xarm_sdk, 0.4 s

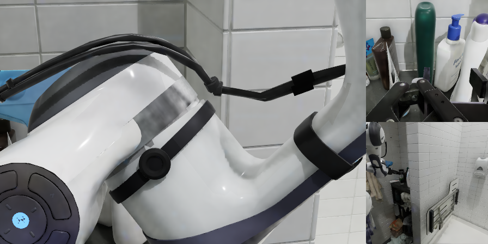R 709 321 178, 90 -30 -32, -32 -95 -1, 58. Camera 112 444 459, 85 -37 -37, -40 -92 0
arm.set_servo_cartesian([708.5, 320.5, 177.6, -178.0, -71.5, -20.3])
arm.set_gripper_position(557)

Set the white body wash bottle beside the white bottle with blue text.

arm.set_servo_cartesian([717.7, 294.1, 184.2, -180.1, -66.9, -32.3])
arm.set_gripper_position(554)
